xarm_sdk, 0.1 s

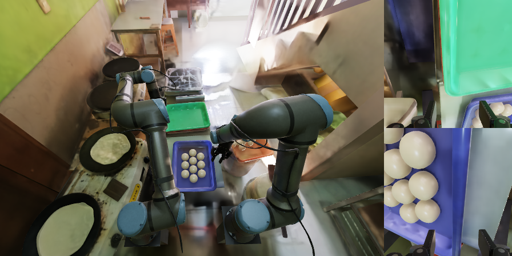R 361 -160 90, -47 40 -79, 1 -89 -45, 54. L 722 220 171, -45 -22 -86, 9 -98 20, 54. Camera -122 0 1053, 62 -1 -79, -2 -100 -1
right.set_servo_cartesian([360.9, -160.2, 90.4, -150.1, 24.3, 13.9])
right.set_gripper_position(525)
left.set_servo_cartesian([721.9, 220.0, 170.9, 166.9, 27.5, -0.9])
left.set_gripper_position(528)

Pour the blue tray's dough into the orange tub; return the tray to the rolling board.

right.set_servo_cartesian([361.1, -159.9, 90.3, -150.1, 24.3, 13.9])
right.set_gripper_position(528)
left.set_servo_cartesian([711.8, 219.5, 166.3, 165.8, 27.6, -1.4])
